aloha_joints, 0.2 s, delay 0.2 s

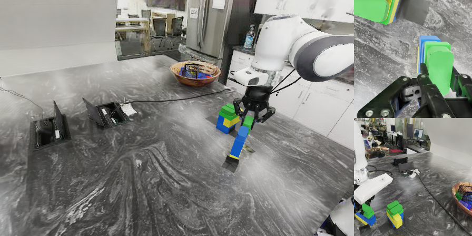R joints 53 -28 -50 -141 -24 119 -75, 430 6 123, -1 0 -100, -100 -6 1, 31. Camera 385 574 497, 43 -69 -58, -83 -55 4
[0.934, -0.494, -0.867, -2.458, -0.414, 2.072, -1.313, 0.35]

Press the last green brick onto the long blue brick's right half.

[0.935, -0.475, -0.874, -2.473, -0.410, 2.112, -1.307, 0.01]
